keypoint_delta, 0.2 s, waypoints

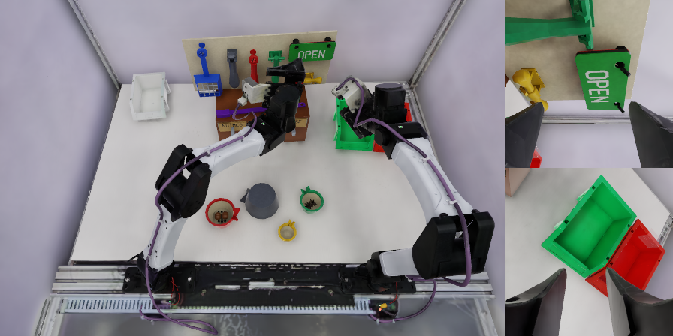R 283 736 567, -17 60 78, 75 -44 50, 41. L 99 674 680, 1 6 100, 10 -99 6, 84. Camera 957, -2 87 49, 100 3 0

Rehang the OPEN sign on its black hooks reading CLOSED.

R519505464485503489508526484 L515488511475486496497496503
